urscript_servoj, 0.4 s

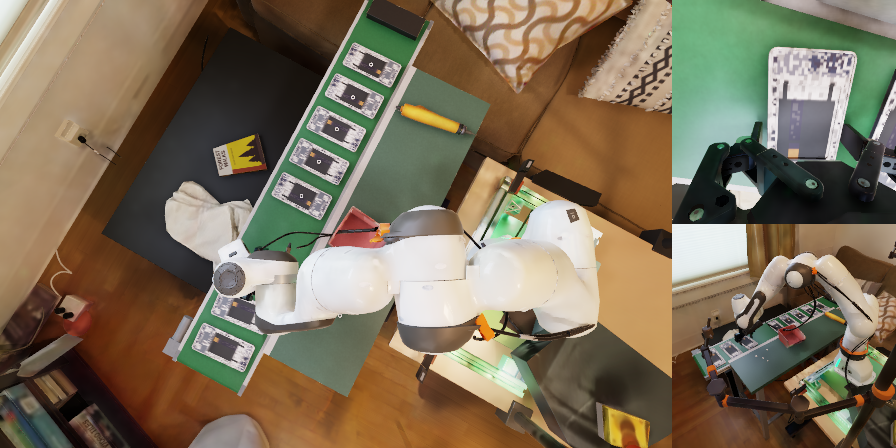R joints 34 47 0 -101 0 149 18, 546 357 255, 0 0 -100, -25 97 0, 89. Camera 374 217 1407, 5 -8 -100, -85 -52 0
servoj([0.5926, 0.8289, -0.0075, -1.7566, 0.0059, 2.6013, 0.3214])
rq_move(0)

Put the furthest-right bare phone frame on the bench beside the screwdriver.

servoj([0.5935, 0.8360, -0.0081, -1.7408, 0.0055, 2.5938, 0.3226])
